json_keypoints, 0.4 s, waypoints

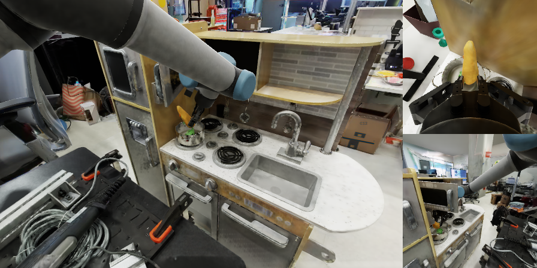R 793 175 174, -10 48 -87, 87 47 16, 31. Camera 260 -327 581, 64 54 -55, 63 -77 -3
{"arm": {"points": [804.0, 117.6, 278.8, 770.5, 162.9, 169.9, 814.5, 186.4, 177.8]}}

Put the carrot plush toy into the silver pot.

{"arm": {"points": [799.5, 125.6, 251.0, 779.0, 178.1, 144.6, 796.4, 187.4, 147.7]}}
